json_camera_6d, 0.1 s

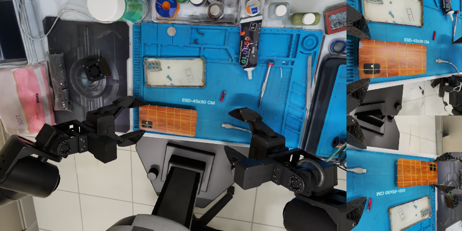R 138 36 715, -48 -31 82, 5 -94 -32, 89. L -80 5 769, 72 -19 67, -6 94 33, 74. Camera 733, -19 31 -93
{"right": {"position": [0.138, 0.036, 0.715], "rotation": [-0.875, 0.112, -0.471, 0.054, -0.944, -0.325], "gripper": 0.089}, "left": {"position": [-0.080, 0.005, 0.769], "rotation": [0.689, 0.275, -0.671, -0.058, 0.943, 0.326], "gripper": 0.074}}

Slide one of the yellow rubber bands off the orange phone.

{"right": {"position": [0.126, 0.035, 0.718], "rotation": [-0.871, 0.116, -0.477, 0.053, -0.944, -0.326], "gripper": 0.088}, "left": {"position": [-0.080, 0.005, 0.769], "rotation": [0.689, 0.274, -0.671, -0.058, 0.944, 0.325], "gripper": 0.033}}
